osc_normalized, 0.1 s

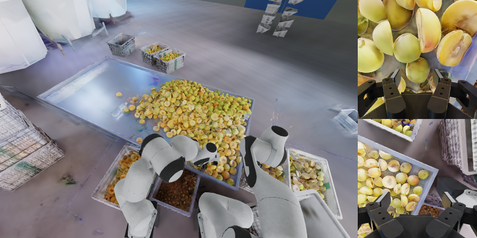R 268 -424 717, 0 1 -100, -100 -2 0, 85. L 357 -188 440, 11 -1 -99, -99 8 -11, 55. Camera -123 6 1545, 64 3 -76, 7 -100 2

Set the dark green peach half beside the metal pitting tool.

[0.000, 0.000, 0.000, 0.000, 0.000, 0.000, -1.00, 0.000, 0.001, -0.011, 0.000, 0.000, 0.000, -0.29]
